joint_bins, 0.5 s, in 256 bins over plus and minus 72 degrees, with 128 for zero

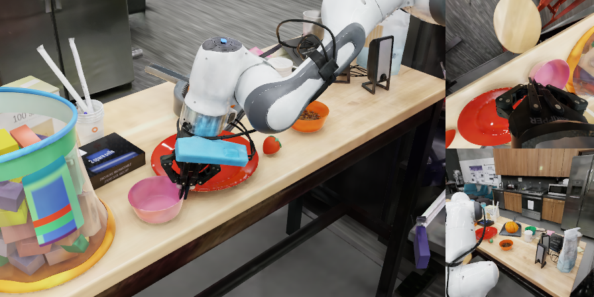R joints 44 41 12 -83 -13 138 98, 470 627 43, 15 20 -97, 59 77 25, 4. Camera -157 1220 721, 55 -63 -55, -75 -66 0

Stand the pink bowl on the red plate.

127 124 128 127 129 125 128 0
